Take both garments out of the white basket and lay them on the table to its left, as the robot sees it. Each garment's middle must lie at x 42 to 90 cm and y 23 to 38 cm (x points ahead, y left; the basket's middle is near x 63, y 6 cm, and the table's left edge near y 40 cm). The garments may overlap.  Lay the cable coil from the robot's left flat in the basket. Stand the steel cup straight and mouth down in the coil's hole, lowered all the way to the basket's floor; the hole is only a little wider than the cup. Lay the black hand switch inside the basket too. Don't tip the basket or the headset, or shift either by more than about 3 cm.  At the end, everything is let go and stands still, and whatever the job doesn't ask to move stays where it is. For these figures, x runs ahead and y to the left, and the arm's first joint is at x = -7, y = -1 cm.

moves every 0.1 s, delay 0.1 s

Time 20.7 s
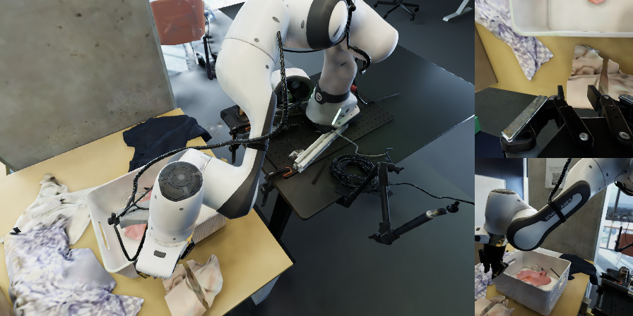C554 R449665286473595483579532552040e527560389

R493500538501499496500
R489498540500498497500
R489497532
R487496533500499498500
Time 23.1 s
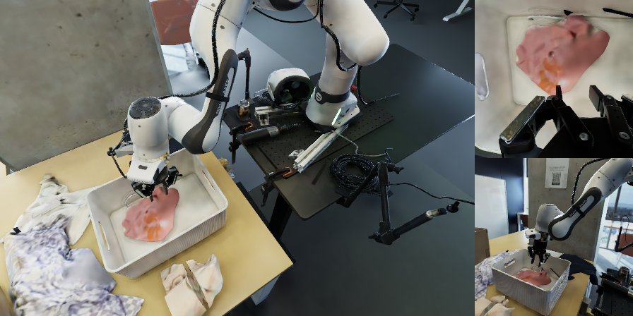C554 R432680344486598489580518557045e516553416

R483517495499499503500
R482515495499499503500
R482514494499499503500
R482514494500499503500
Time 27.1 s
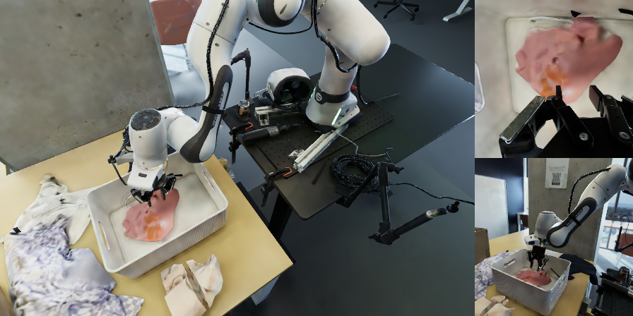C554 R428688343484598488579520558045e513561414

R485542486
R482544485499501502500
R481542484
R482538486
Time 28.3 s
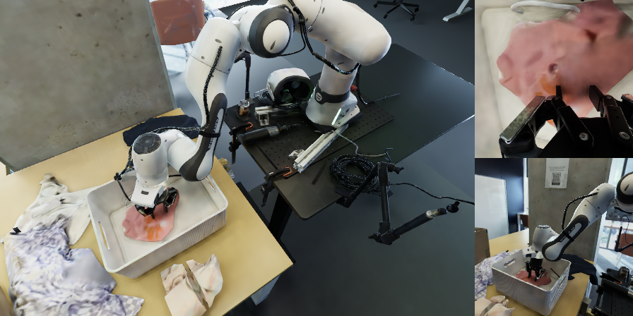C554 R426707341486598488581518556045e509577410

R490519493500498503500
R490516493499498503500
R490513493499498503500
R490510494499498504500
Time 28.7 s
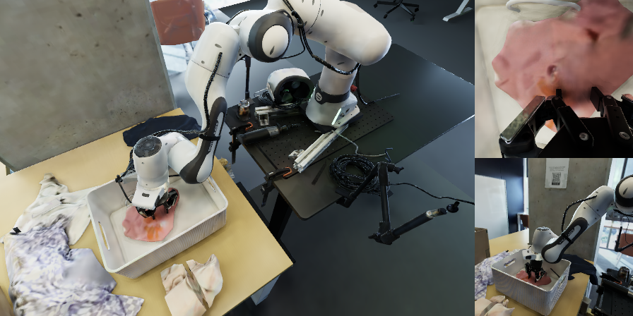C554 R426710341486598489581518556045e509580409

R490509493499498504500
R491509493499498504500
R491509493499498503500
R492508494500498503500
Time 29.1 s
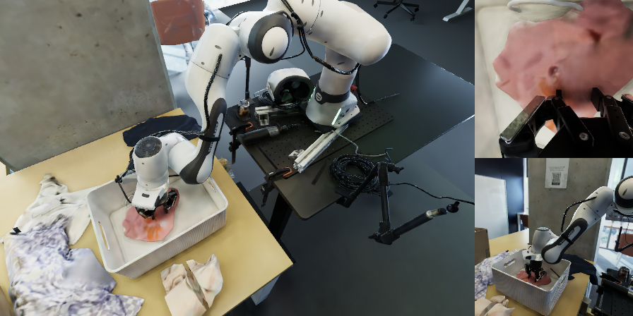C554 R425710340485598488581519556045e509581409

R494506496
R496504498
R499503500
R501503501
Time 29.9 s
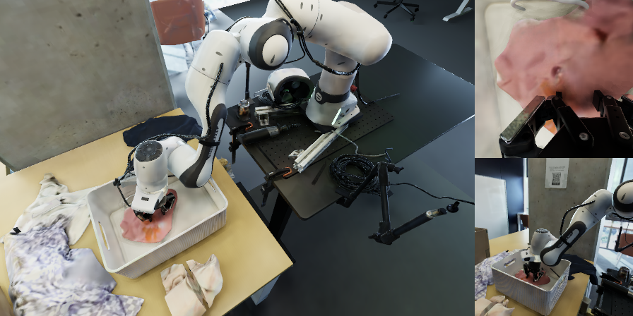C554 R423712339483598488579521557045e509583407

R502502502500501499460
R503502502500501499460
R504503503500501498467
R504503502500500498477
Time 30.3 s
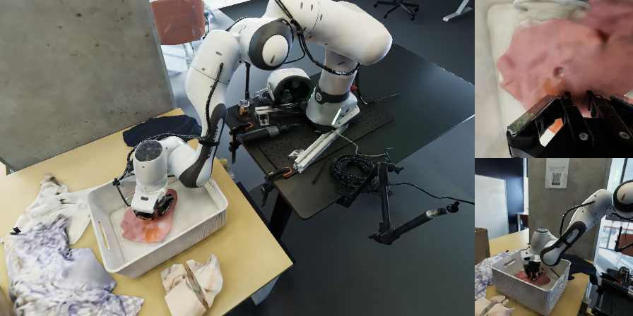C554 R423712338482598488579522557019e509583407

R505502502500500498486
R505502502500500498491
R505502502500501498491
R504502502500501498491
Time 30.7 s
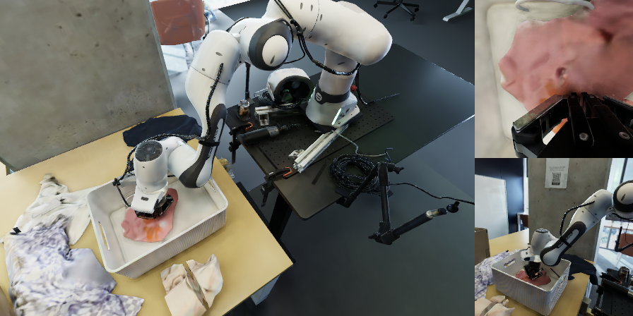C554 R423712339482598488579522557009e509583408

R504502502
R504501502
R504501502
R504501502
R504501502
R504501502
R504501502
R504501502
R504501502
R504501502
R504501502
R504501502
R504478502
R504454502
R504431502
R505411503
R508424504
R512422505
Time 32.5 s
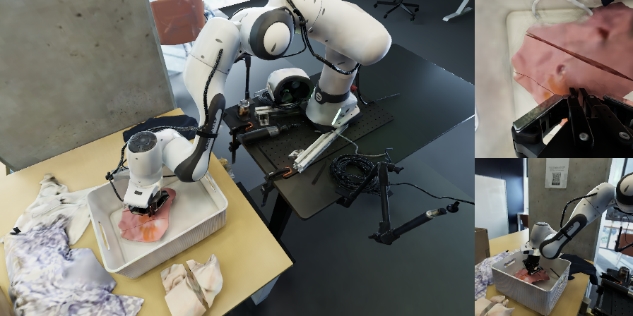C554 R420700338481597487579523557009e510576409

R515422506
R515416505
R514432506
R514427506
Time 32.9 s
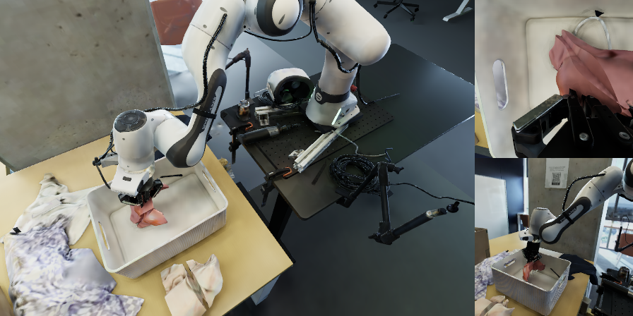C554 R420681337482597487580522556009e512563412

R515424506
R514416505501499498491
R514431505
R516428505
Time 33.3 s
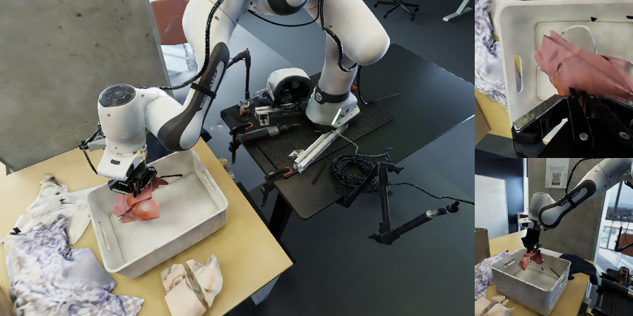C554 R420663337482598487580522556009e516553415

R518426504
R532427495
R545427487
R555445481
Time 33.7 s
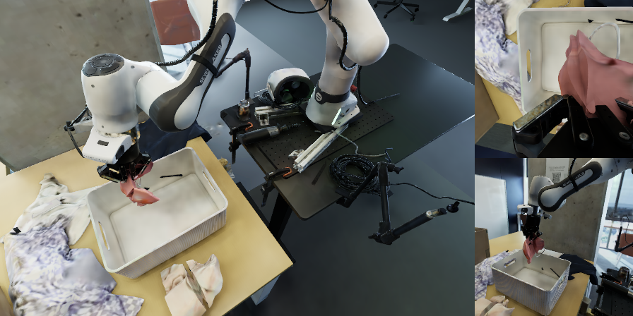C554 R422646336483598487580522557009e521545416

R559463480501499499491
R559477482
R546486490
R544487489
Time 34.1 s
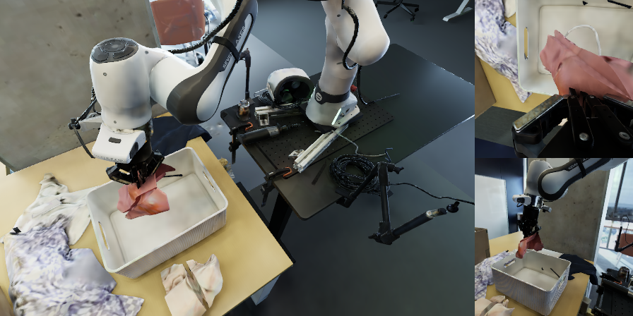C554 R436637328484598487578520560009e528537415

R543486487500503501491
R546485482499503501491
R539485485499503502491
R540484484499503502491
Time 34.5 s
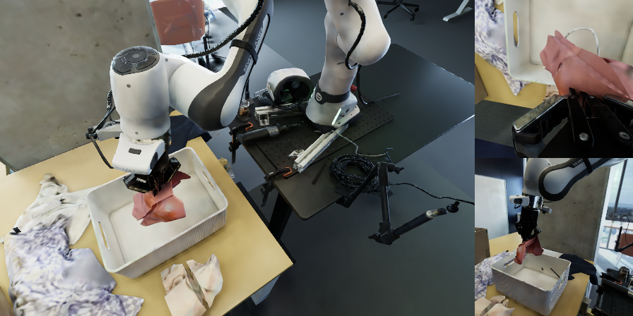C554 R446638323485598488578519560009e532534414

R541484484499503502491
R545484482499503502491
R537485487499503502491
R539484486499503502491
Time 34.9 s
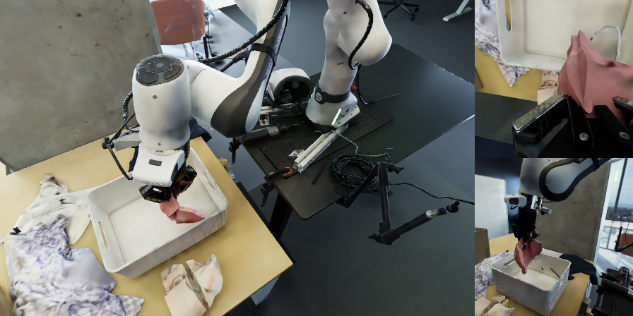C554 R457638317486598488578519560009e535531412

R540484485499503502491
R544485482499503503491
R536485486500503503491
R538485486500503503491
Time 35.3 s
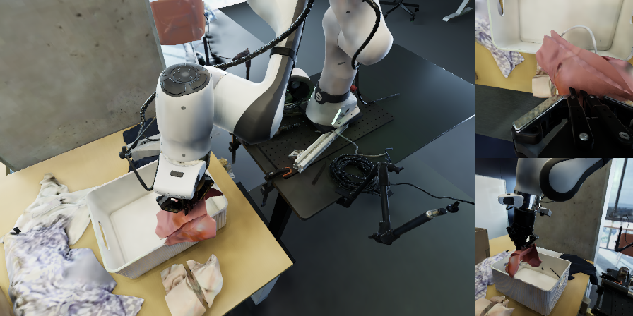C554 R467637310486598487578518560009e539529410

R538485486500502503491
R541485484500502503491
R533485488500502504491
R534486487500502504491
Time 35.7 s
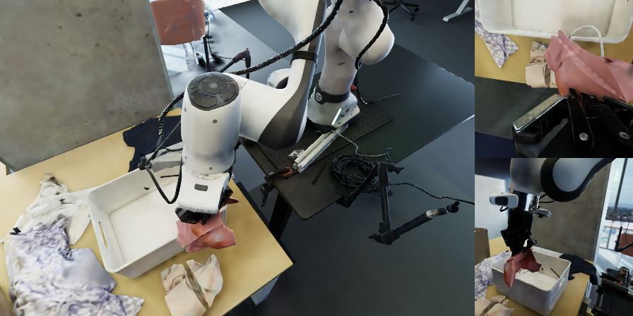C554 R478637304487598487578518560009e542528407

R536487486500503504491
R540489483500503504491
R533488488500502504491
R530497489500502504491
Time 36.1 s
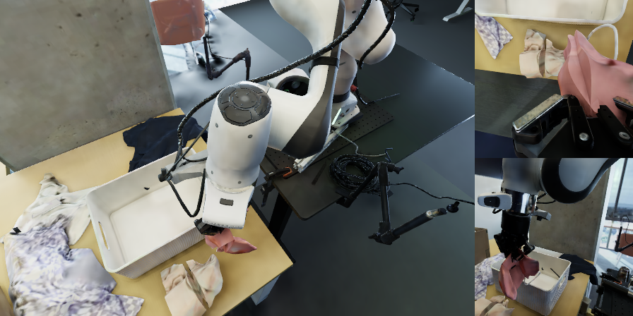C554 R488638298487598488578518560009e544528405

R528506490499502504491
R528515489499502504491
R522527490499502503491
R515535493499502503491
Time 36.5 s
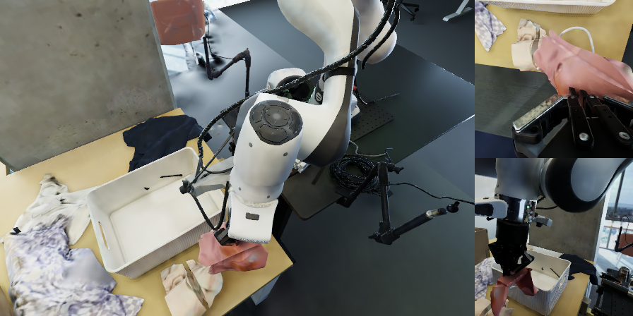C554 R497642294486598488578518560009e546528402

R507540495499503503491
R501529497498503503491
R499528497498502503491
R499529497498502503491
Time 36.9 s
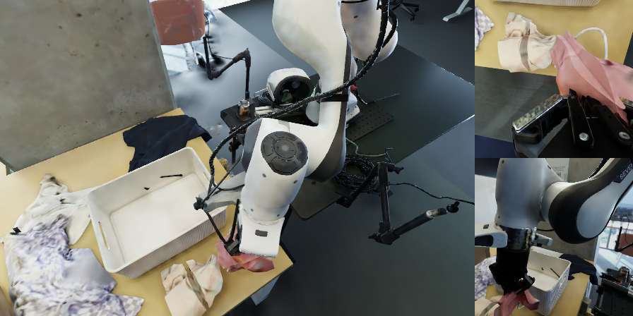C554 R500655294486598489578518560009e543533398

R499533497498502503491
R500524496498502502491
R500527495498502502491
R498528494498502503491
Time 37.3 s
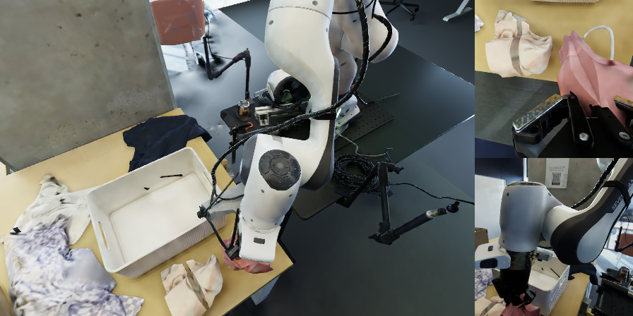C554 R500667295486598489578517560009e540538394

R497532493498502503491
R497524491498502503491
R497526493497502503491
R496525495497502503491
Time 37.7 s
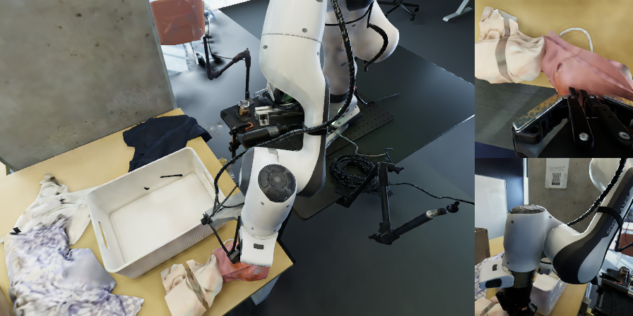C554 R501679296486598490578517560009e537544390

R496519496497502503491
R497517498498502502491
R497513499498502502491
R498515503499502502491
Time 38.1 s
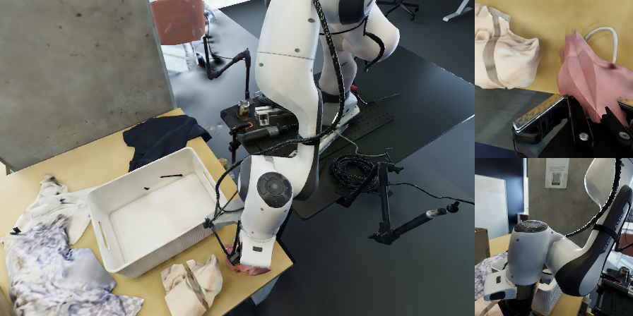C554 R501686296486598488578519560009e536548388

R499515504
R501519507
R502522509
R503524511
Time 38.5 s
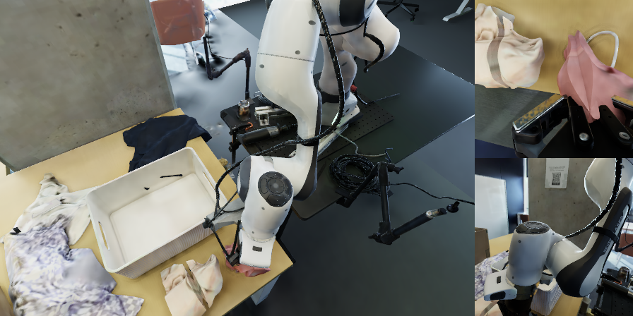C554 R500686295484598486578521559009e536548387

R504527513
R505530515
R506533516
R507535518502502499491
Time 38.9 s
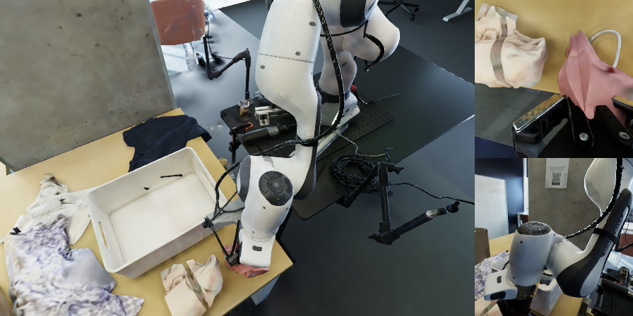C554 R499686295482597485577523559009e537548387

R507535518503502498491
R508535519503502498491
R509535520504502497491
R509535520504502497491
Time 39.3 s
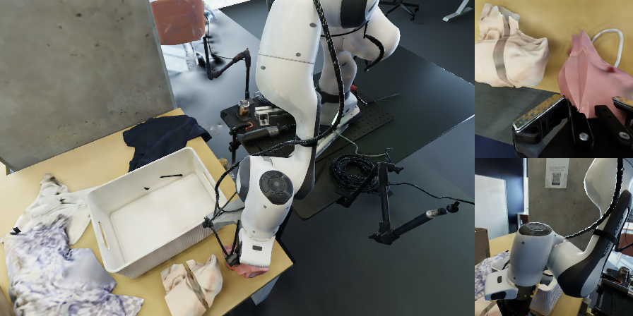C554 R498686294481597484577524559009e537548387

R509535520504502497491
R509535520504502497491
R509535520504502497491
R509535520504502497491
R509535520504502497532
R509535520504502497532
R509535520504502497530
R510536522505502497521
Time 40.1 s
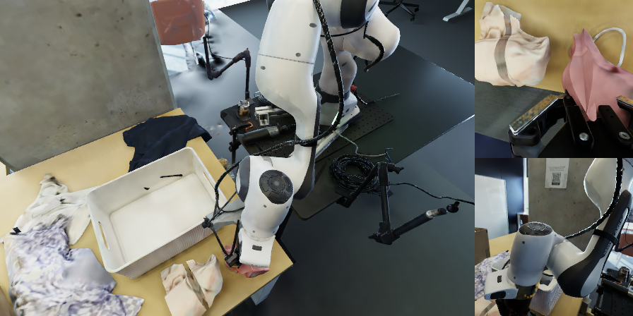C554 R498686294481597483577525559023e537548387

R510537523505502497513
R510537523505502497500
R510536523505502497500
R510536523505502497500
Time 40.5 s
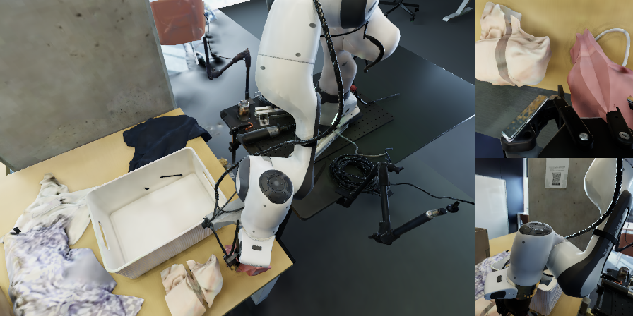C554 R498686294481597483577525559040e537548387

R510536523505502497500
R510536523505502497500
R510536523505502497500
R510536523505502497500
R510536522505502497500
R515513525508503497500
R519490528510505497500
R526469534513506497500
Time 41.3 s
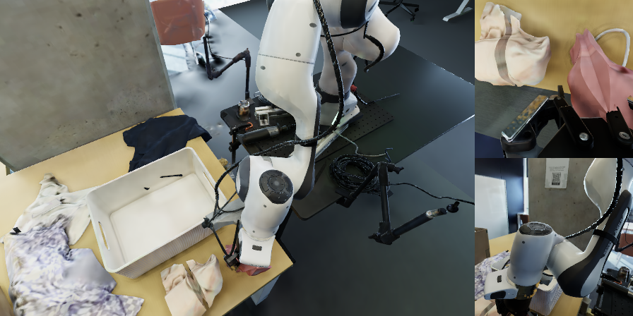C554 R498686294482597484577524559040e537547387

R529447536513506498500
R534432541512506500505
R527439534508504501505
R532440543508504501500
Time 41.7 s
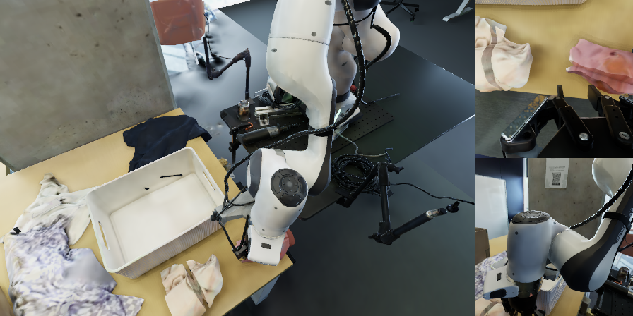C554 R506678300484599496580516557043e541541390

R534455548508504501506
R537464552508504500506
R537470553507504501505
R529475543505504501500
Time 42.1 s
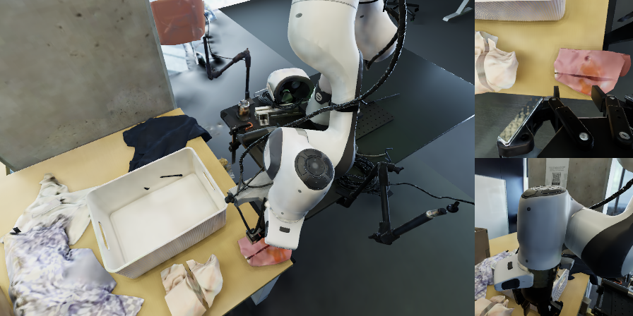C554 R514669310484599503581511557051e549530396

R528476543505504502506
R529477544505505502506
R533477547505505502506
R527478539504505502500
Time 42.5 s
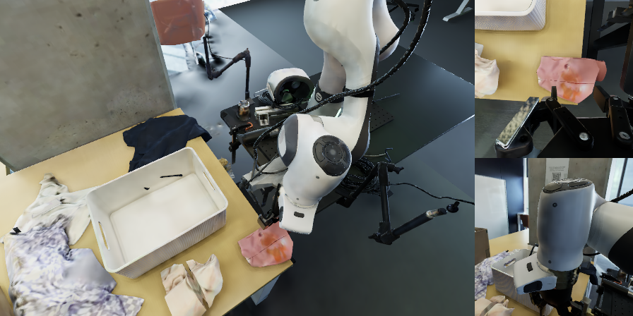C554 R522666320484598508582508557058e554525400

R527477541504505503506
R528477543505506503506
R531477547505506503505
R525478539504505503500
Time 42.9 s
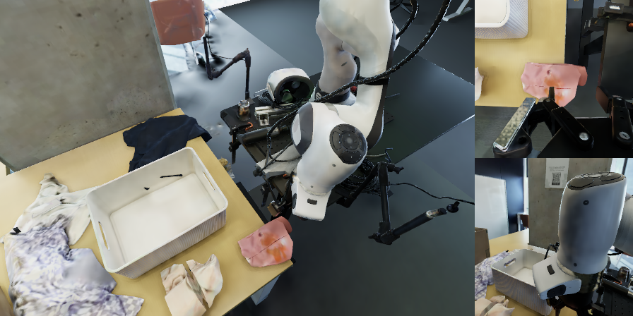C554 R530664329485598513583505556064e560520404

R526478540504505503506
R527478542504505504506
R530478546505505504506
R524480539504504504500
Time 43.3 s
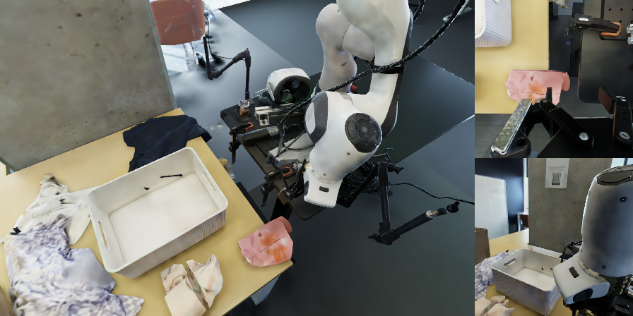C554 R538662338486597518584502554070e567516409

R526480539504505504507
R528480540505505504507
R533480543505505504505
R526482535504504505500
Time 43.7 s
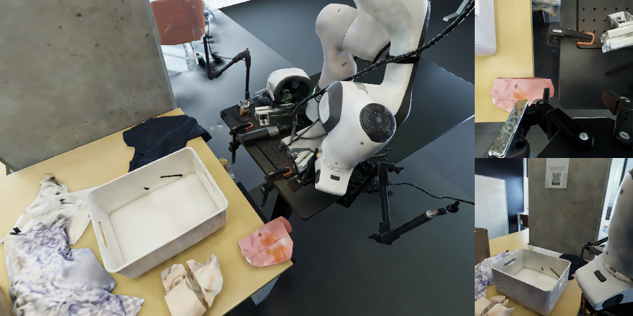C554 R547660347487596523585500552077e574513414

R527482535504503505505
R529483537504504505505
R533484540504504504505
R526485533503504505500
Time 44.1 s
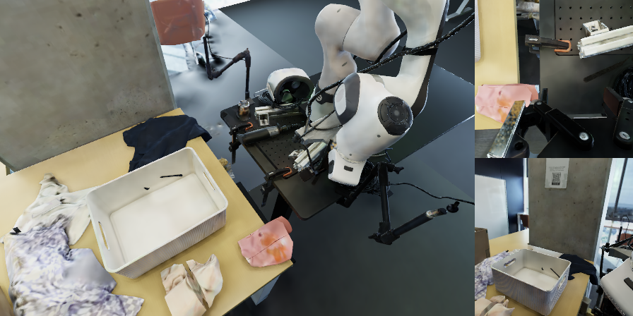C554 R556659355487595528586497551082e582511418

R527485533501503505500
R529486533500503505500
R534487535500502505500
R526487530499502505500
